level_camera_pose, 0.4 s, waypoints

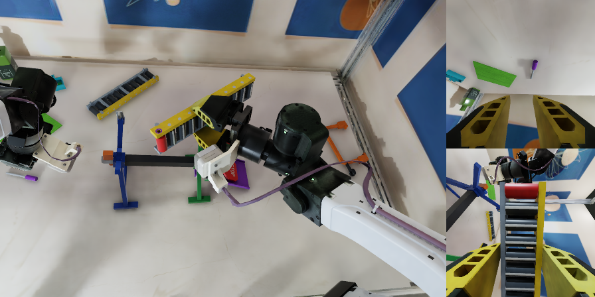R 4 421 329, -88 9 46, -7 -100 7, 54. L -368 600 339, -42 89 19, -17 13 -98, 32. Camera 699, 10 84 54, 99 -12 0
R501605332412509546493400507054 L408650335458589519483513402032

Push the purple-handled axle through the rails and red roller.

R501605332412509546493400507042 L408659330457590509481500402033
